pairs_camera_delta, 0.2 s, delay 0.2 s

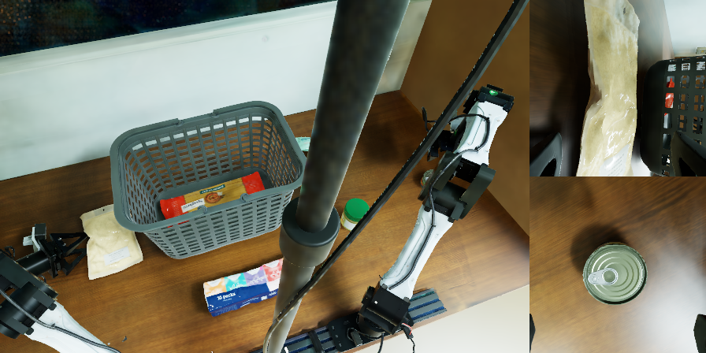R 535 -51 972, 9 46 88, 98 12 -16, 104. L -498 186 915, 62 -33 71, 33 -71 -62, 69. Camera 886, 0 -60 -80

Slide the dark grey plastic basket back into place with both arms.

R: position x=+0 y=+0 z=+0 grip=+1 | L: position x=+44 y=-3 z=+4 rotation rx=-2.3 ry=+2.4 rz=+5.4 grip=+1
